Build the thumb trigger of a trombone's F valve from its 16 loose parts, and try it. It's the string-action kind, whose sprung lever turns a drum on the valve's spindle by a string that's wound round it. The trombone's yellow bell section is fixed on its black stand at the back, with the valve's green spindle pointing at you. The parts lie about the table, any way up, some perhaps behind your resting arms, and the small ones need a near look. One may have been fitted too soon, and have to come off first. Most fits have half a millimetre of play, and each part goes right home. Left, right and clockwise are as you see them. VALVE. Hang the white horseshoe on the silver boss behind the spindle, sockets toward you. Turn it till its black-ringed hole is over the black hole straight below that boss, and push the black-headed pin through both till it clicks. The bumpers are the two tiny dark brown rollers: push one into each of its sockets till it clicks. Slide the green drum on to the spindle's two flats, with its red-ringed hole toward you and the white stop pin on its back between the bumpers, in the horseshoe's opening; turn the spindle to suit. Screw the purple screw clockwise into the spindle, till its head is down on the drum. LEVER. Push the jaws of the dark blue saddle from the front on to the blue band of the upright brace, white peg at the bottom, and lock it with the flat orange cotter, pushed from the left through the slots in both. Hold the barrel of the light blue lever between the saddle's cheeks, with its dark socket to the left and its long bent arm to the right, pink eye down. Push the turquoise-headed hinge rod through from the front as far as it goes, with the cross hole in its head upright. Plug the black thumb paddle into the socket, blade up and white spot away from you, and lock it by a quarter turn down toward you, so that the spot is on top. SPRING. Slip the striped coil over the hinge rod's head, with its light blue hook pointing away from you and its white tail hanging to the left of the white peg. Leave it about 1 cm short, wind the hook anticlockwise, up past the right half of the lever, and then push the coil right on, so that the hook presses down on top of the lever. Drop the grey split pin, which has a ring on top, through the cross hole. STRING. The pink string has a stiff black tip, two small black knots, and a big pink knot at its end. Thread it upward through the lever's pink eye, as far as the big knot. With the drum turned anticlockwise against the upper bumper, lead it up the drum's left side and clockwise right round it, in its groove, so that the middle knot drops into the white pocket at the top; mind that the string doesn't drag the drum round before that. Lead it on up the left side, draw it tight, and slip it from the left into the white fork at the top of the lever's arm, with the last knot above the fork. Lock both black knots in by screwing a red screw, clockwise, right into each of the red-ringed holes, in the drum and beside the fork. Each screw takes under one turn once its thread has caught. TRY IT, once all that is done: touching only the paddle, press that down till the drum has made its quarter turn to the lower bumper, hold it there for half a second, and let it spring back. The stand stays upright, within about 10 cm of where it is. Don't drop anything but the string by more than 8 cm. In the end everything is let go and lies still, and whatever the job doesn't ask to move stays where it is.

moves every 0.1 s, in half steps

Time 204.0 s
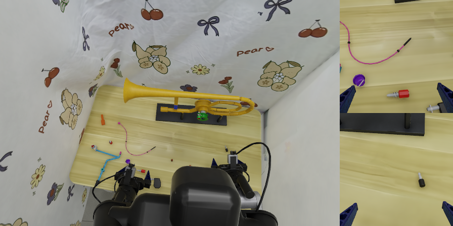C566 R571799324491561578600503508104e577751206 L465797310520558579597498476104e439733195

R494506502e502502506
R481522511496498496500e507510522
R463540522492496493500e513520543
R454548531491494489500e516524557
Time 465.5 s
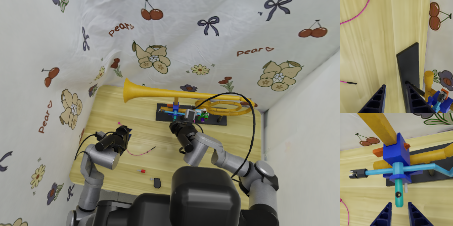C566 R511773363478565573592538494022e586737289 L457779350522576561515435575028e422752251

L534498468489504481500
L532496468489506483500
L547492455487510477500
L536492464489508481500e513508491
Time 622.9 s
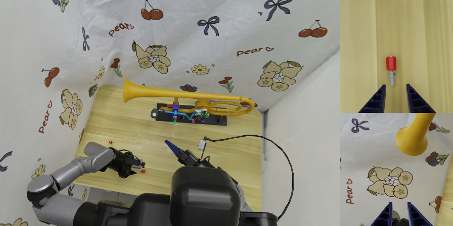C566 R498746329428495569525591533021e595755232 L461814310549587490482500402028e396717270

R522586505518504433500e487504481
R535584510514504439500e487502481
R545578511510504443500e489502483
R551568511507506449500e491502485
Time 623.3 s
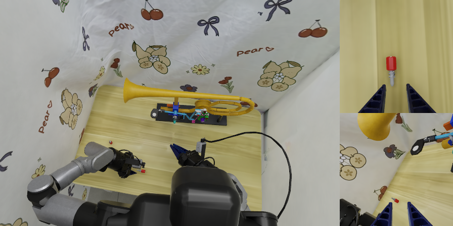C566 R506764331434521572563566540021e592755229 L461814310549587490482500402028e396717270

R551556509505506458500e491500487
R545546509504504466500e493500490
R535532508500504476500e494502494
R520516505499504486500e496500496
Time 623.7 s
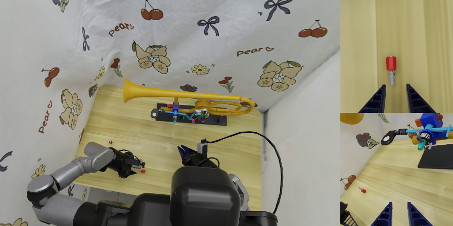C566 R514773332442534574578549538021e591755227 L461814310549587490482500402028e396717270

R508504501e498500498
hold
hold
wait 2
L510512503
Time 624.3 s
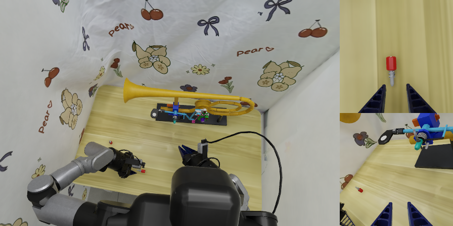C566 R515773332443535574579548538021e591755227 L462814310549587491482500402028e397718271

L518522505
L518522503
L512518503
L510516501
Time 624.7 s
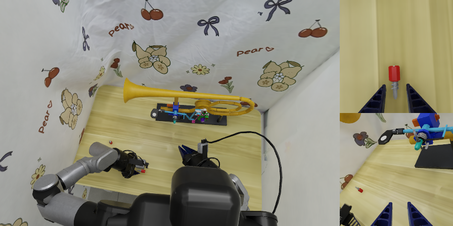C566 R515773332443535574579548538021e591755227 L465818311549587490481499402028e399722272

L506512502
L504508502
L504508504
L506508502
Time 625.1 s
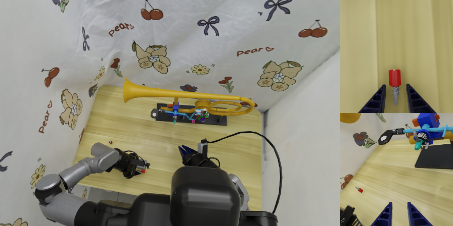C566 R515773332443535574579548538021e591755227 L466820311549587490481499402028e400723272

L504508502
L504510502
L504508502
L502504502
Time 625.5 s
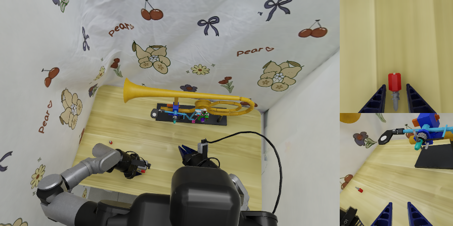C566 R515773332443535574579548538021e591755227 L467822310549587490481499402028e401725272

hold
L500500502502498500472
L500500502502498500472
L500500498500500500486
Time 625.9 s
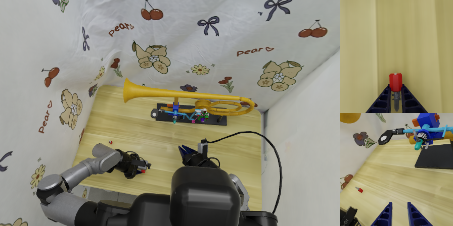C566 R515773332443535574579548538021e591755227 L467822311549587491482500402014e401724272

L500500500500500500486
L500500500500500500486
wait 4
R500500500500500500509 L500486500
R500500500500500500509 L500474500
R500500500500500500505 L500472502
L502484502
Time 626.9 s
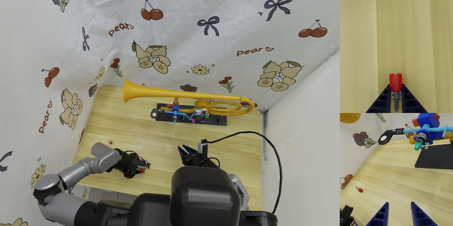C566 R515773332443535574579548538029e591755227 L467818310549587491482500402014e399722272

L502486504
L500484502
L500484504
L502488502
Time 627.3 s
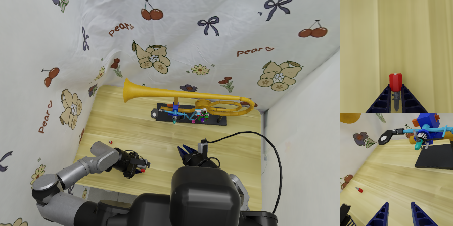C566 R515773332443535574579548538029e591755227 L467816310549587491482500402014e399720272

L502488502
L500486502
L500486504
L502492504
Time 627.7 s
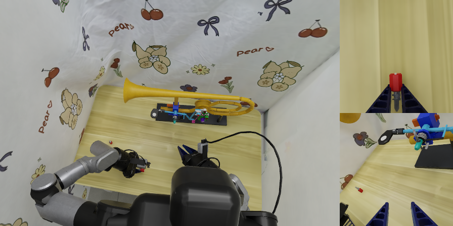C566 R515773332443535574579548538029e591755227 L467814310549587491482500402014e398719272

L502496502
hold
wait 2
L502498502e500500500
L506496502502502498490e500500502
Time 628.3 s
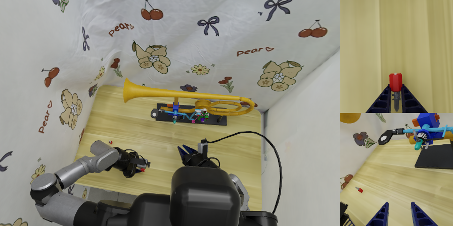C566 R515773332443535574579548538029e591755227 L468813311549586491482500402014e398719272

L514494501502506494490e502504504
L524492502501510488490e506506508
L530490506503514486490e509508509
L533490508505514484490e509510511
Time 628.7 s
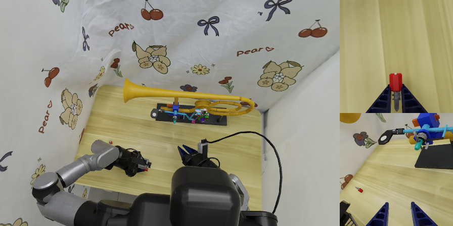C566 R515773332443535574579548538029e591755227 L473811311556582488473504404014e399720274

L539486508505516480490e511510511
L543482511507516480490e513512513
L545476515511518477490e513512515
L549472517512518473490e515512515
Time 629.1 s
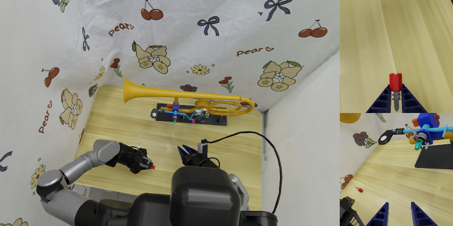C566 R515773332443535574579548538029e591755227 L483806314568572485462517409014e402723277

L550470523512516473490e515512517
L552466527516516471490e517512519
L550462531520514471490e517512517
L548462533520512473490e517510517
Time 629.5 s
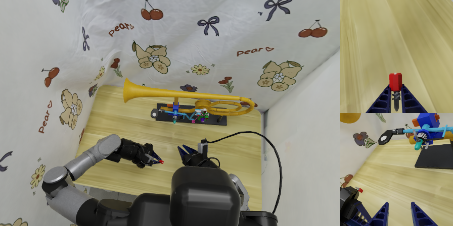C566 R515773332443535574579548538029e591755227 L494798320581557485458538418014e405725280

L548458537522510471490e519510519
L545456539522508473490e519510519
L539458540522506475490e517508517
L537458540524504474490e517508517
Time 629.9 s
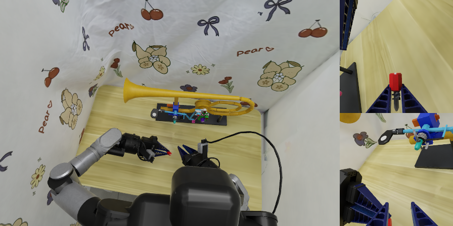C566 R515773332443535574579548538029e591755227 L503788328590541488463560429014e409727284

L530462538523502479490e517506515
L526464538521500481490e515506515
L522468535521500483490e515506513
L518474529517500487490e513504511
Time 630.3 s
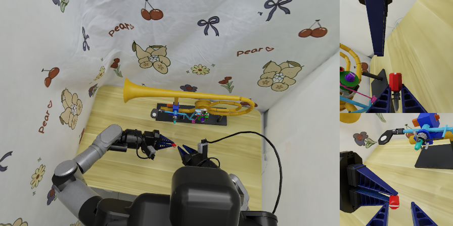C566 R515773332443535574579548538029e591755227 L509780336595529494473576441014e412728286

L513478523513498489490e511502509
L511484517509498491490e506502506
L507494510e506502504
L502498504e504502504
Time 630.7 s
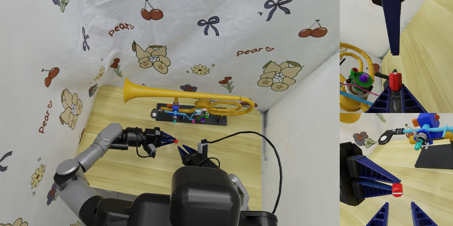C566 R515773332443535574579548538029e591756227 L510777339597525496477580445014e413729287

hold
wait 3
R491506509500498502500
R481510517502496504500
R485508513
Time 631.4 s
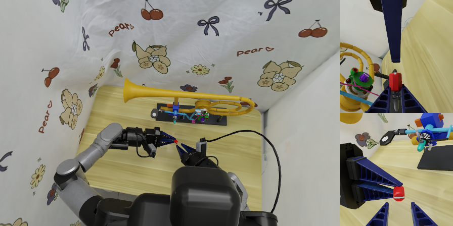C566 R513774334441533574578549539029e591756229 L510777339597525496477580445014e413729287

R489508511
R489506513
R491504513
R494504506
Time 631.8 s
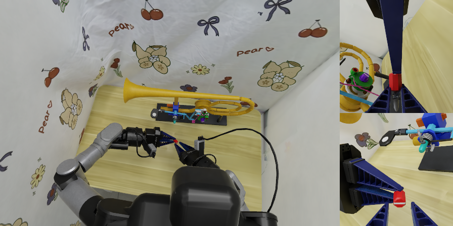C566 R511775336441533574577550540029e589757231 L510777339597525496477580445014e413729287

R494504506
R493504508
R491504511
R491506509
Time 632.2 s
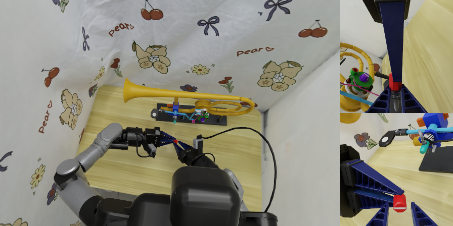C566 R509776338441533574577550540029e588757233 L510777339597525496477580445014e413729287

R494504506
hold
hold
R500500500500500500471
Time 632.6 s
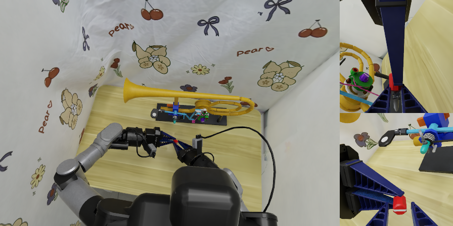C566 R509776339441533574577549540022e587758233 L510777339597525496477580445014e413729287

R500500500500500500471
R500500500500500500486
R500500500500500500487
R500500500500500500487
R500500500500500500487
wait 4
L500500500500500500514
L500500500500500500510
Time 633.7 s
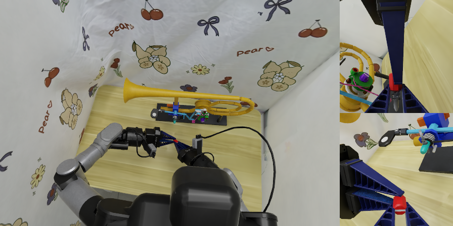C566 R509776339441533574577549540014e587758233 L510777339597525496477580445020e413729287

L500500500500500500507
hold
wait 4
L482494501
L464490502
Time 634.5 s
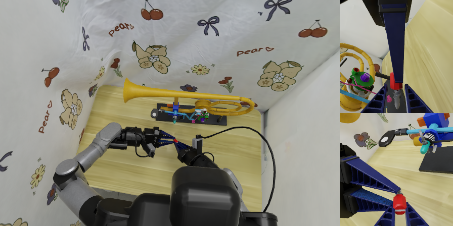C566 R509776339441533574577549540014e587758233 L508776339597525496477580445024e411727287

L461462514502486504500
L467436522504474506500
L477414521506470504500
L481412523504468506500
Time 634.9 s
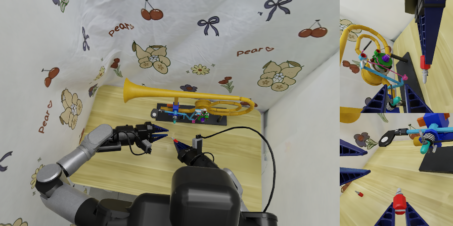C566 R509776339441533574577549540014e587758233 L501762345594529516485581443024e401716280

L485408523506468506500
L485406523506466506500
L493448508502482504500
L502486496
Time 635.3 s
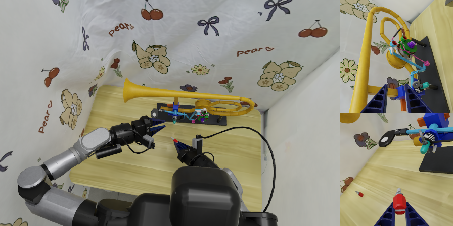C566 R509776339441533574577549540014e587758234 L499748349589531534493583444024e395703276

hold
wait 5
R498506500502498494490e500500504
R494524496507492478490e501500512
R492546493513482457490e501502520
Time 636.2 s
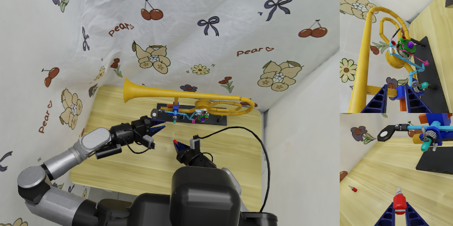C566 R508780338442537573581538545014e587758235 L498748349589531533492582444024e395703276

R496562492518476441490e502502528
R504568496524472428490e502500534
R512568499529468418490e500500538
R522560505531466416490e500498538
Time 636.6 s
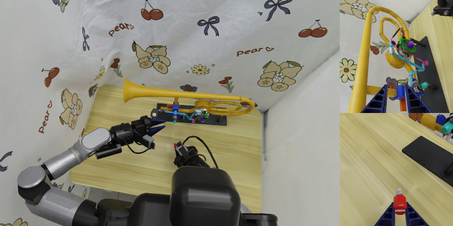C566 R511793338453553570574481564014e587758242 L498748349589531533492582444024e395703276

R529548508529468418490e500498538
R533532516527474424490e500498536
R531516516524478434490e500496532
R525508514519482451490e502496524
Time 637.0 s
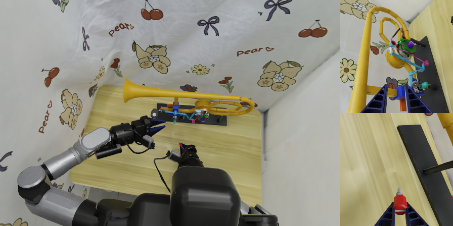C566 R518799342470559575539436566014e587757249 L498748349589531533492582444024e395703276

R515504509512490471490e501498512
R506502504503498490490e500500504
hold
hold
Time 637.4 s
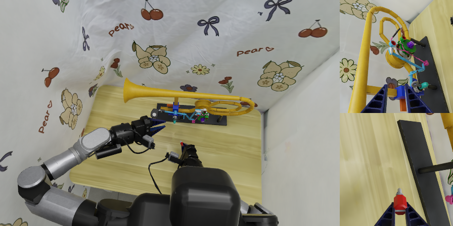C566 R519799342473559576532431565014e587757251 L498748349589531533492582444024e395703276

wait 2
R504500502502498494490e500500504
R514498507508492475490e501498510
R527494516519486453490e501496520
R538486526526482436490e502494530
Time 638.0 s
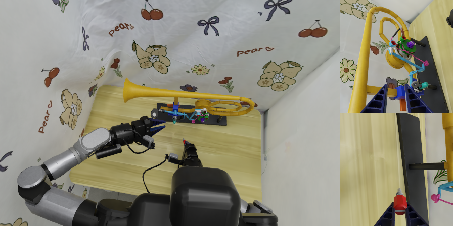C566 R523798345482557580508420559014e587756254 L498748349589531533492582444024e395703276

R544472531531480422490e502490536
R546450535539480413490e503488540
R540430536542482409490e503486542
R534414530544488409490e499486542
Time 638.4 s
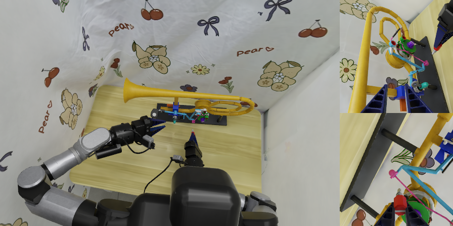C566 R533784353503535594446422531014e588754262 L498748349589531533492582444024e395703276

R521402521545492417490e501486540
R513404509543494427490e502484536
R506414502538496439490e502486530
R502434496529500456490e501490522
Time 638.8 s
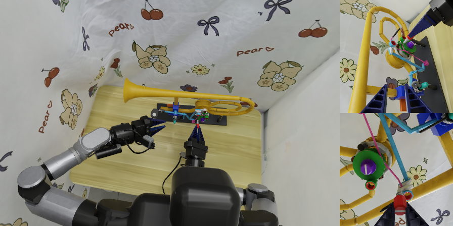C566 R536764355510502599413452509014e588751268 L498748349589531533492582444024e395703276

R498460496516500475490e499494514
R498486498505500490490e500498506
hold
hold
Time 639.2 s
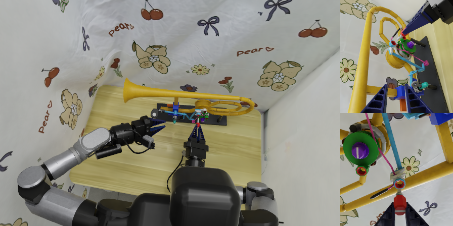C566 R535761354510496599409458508014e588751270 L498748349589531533492582444024e395703276

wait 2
R500500504
R501500510
R501498512498498500490
R501498508
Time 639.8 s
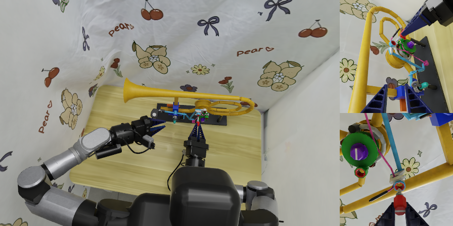C566 R535761356509497599409459507014e588750271 L498748349589531533492582444024e395703276

R501496508
R499498510
R499498508
R500500506e501490516
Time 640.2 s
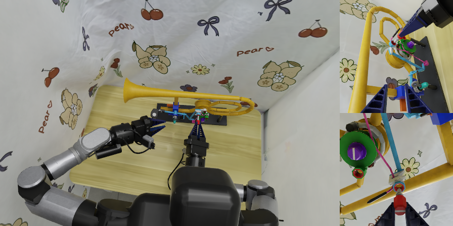C566 R535761357509497600409459507014e588750272 L498748349589531533492582444024e395703276

R500500506e501490518
R500498506
R500502504
R501502508
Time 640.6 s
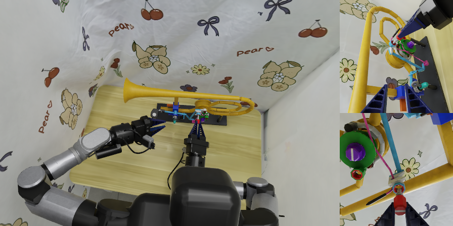C566 R535760359509497600409459507015e588748274 L498748349589531533492582444024e395703276

R501500510
R501498512
R501500512
R501500508
